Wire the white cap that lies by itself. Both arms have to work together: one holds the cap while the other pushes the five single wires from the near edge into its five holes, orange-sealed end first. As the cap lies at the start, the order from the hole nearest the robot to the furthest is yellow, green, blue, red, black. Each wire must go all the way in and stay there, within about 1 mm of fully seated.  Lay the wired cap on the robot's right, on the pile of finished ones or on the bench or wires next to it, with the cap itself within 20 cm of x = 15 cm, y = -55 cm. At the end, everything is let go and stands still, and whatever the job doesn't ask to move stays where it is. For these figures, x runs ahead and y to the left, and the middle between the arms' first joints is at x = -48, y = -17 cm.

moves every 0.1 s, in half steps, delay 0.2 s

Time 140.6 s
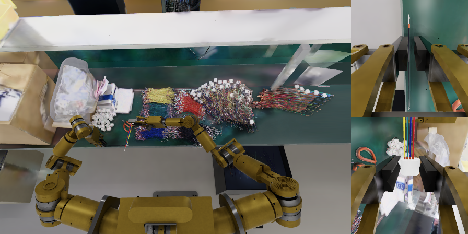C563 R421761375409537519462407502028e553746311 L366806354500600501500499600009e329745310

hold
L500504500
L500506500
L500506500
L500506500
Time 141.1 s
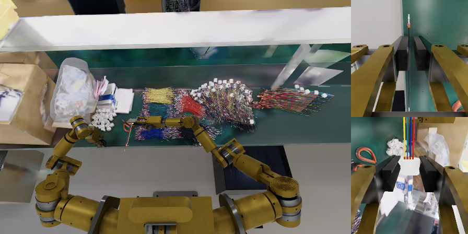C563 R421761375409537519462407502028e553746311 L366807354500600501501499600009e329745310

L500500500
L500500500
L500500500
L500498500
L502496499
hold
L500502500
L500504500
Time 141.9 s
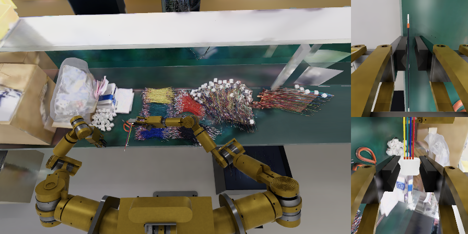C563 R421761375409537519462407502028e553746311 L366807354500600501500499600011e329745310

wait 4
L500500500500500500495
L500500500500500500495
L500502500500500500495
hold
hold
L502500499
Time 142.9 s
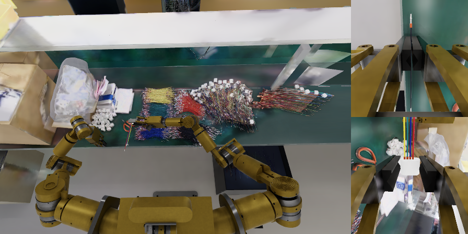C563 R421761375409537519462407502028e553746311 L367807354500600501501499600001e329745310

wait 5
L500464500
L500430500
L504448507
L504482507
hold
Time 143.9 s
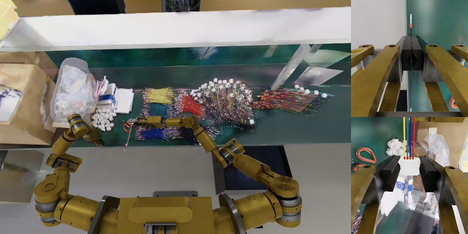C563 R421761375409537519462407502028e553746311 L366799354499600500500500600001e330743313

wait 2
L500516500e497506492
L500542500e494516481
L499548496e492518477
L498528494e496510487
L499508496
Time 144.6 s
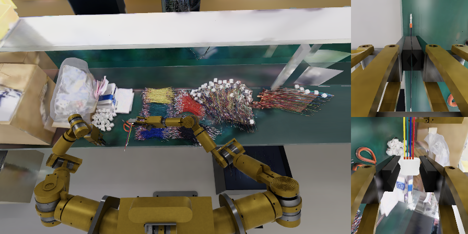C563 R421761375409537519462407502028e553746311 L367803354501600501501499600001e330743312

hold
hold
hold
L498500501500500500510
L500500500500500500510
L500500500500500500508
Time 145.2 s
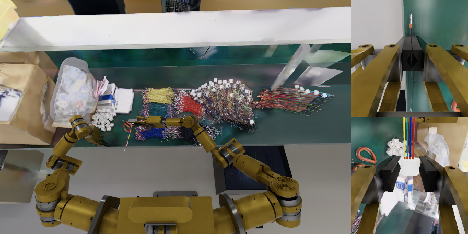C563 R421761375409537519462407502028e553746311 L367805354500600501501499600001e330744311

hold
hold
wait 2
L500486500
L500470500
L501478502
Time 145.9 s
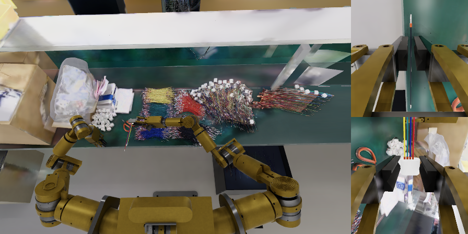C563 R421761375409537519462407502028e553746311 L367805354500600500501500600009e329744311

L501492504
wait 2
L502506499e499502498
L502520499e500508494
L501522497e502508493
L499512496e501504497
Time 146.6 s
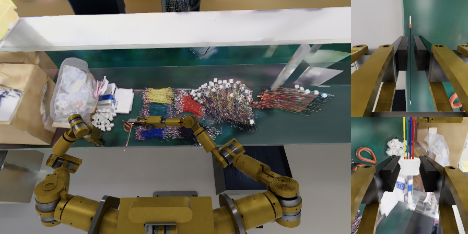C563 R421761375409537519462407502028e553746311 L367802354500600501501499600009e330743312

L499504498
hold
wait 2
L501502502
L501504502
L503504501
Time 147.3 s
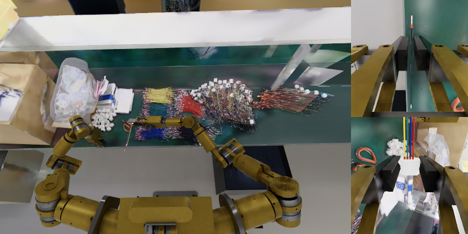C563 R421761375409537519462407502028e553746311 L367804354500600501500499600009e329744311

L503504501
L500504500
L500506500
L500506500
hold
